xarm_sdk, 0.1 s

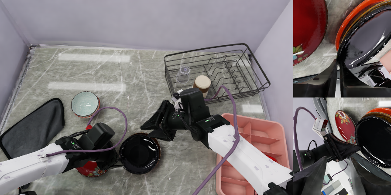R 262 -47 159, 23 77 -59, -24 -55 -80, 44. L 173 50 52, 21 -41 -89, 45 -77 46, 8. Camera 4 -38 827, 49 0 -87, 3 -100 2
right.set_servo_cartesian([262.1, -47.3, 158.7, -126.5, 3.4, -19.1])
right.set_gripper_position(434)
left.set_servo_cartesian([172.9, 50.0, 52.1, 152.6, 1.2, 29.7])
left.set_gripper_position(75)

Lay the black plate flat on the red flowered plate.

right.set_servo_cartesian([271.4, -46.6, 168.6, -124.6, 0.8, -20.9])
left.set_servo_cartesian([181.8, 39.7, 86.2, 136.4, 1.1, 28.5])
left.set_gripper_position(0)
